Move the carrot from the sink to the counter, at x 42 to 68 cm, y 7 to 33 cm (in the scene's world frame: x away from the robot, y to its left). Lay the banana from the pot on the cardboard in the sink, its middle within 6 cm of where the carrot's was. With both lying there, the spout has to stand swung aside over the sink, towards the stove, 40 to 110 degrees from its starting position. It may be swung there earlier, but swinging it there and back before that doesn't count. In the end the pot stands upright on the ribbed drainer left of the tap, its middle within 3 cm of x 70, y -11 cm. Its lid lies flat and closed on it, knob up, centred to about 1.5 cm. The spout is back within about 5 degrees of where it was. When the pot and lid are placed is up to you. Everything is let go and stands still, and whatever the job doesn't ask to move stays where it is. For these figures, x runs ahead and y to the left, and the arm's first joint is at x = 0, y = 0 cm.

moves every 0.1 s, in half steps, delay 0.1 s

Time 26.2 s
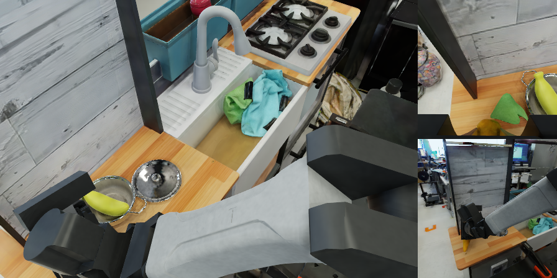C552 R443641301432557546565517574028

R473514494500494512500
R474510497500496512500
R471506498499496513500
R470506499499496513500
R473506499500496512500
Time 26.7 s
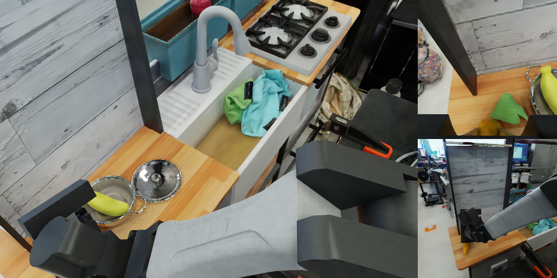C552 R443645301431557545564517575028

R478504499500498512500
R479500497499498511500
R479496500499498511536
R479496500499498511536
R480498498499498511526
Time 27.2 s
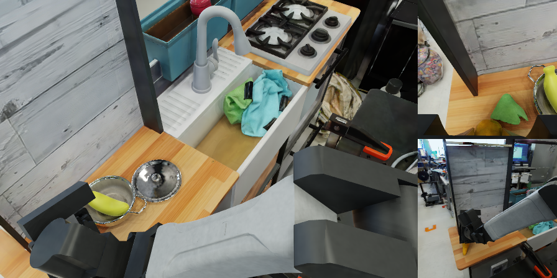C552 R442646301431556545563518575060

R481500496500498509500
R484500496500498509500
R490498497499498506500
R494496499
R496496500
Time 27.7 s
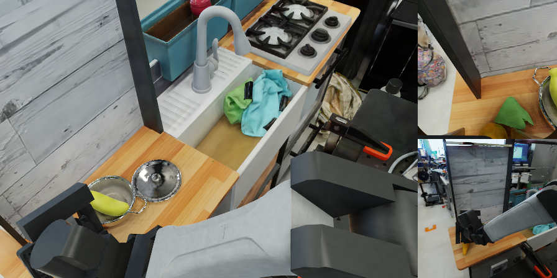C552 R440646300428554544562520576065

hold
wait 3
R496460500501500503500
R490418501502500505500
R493384508
R494346515502498505500
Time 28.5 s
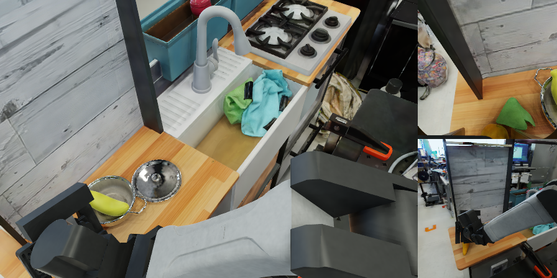C552 R440646300428554544561520576065

R486352513501498507494
R500366532503488499494
R527404554504480484500
R543450554504482477500
R560478566504478468494
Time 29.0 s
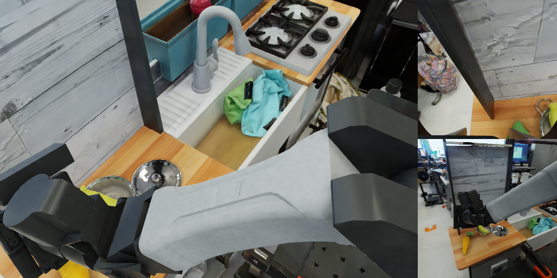C552 R437625304423549540556523580060

R566492562502472464494
R562492549502468464500
R559490547501470469500
R550482546500472475495
R539476540502474480495
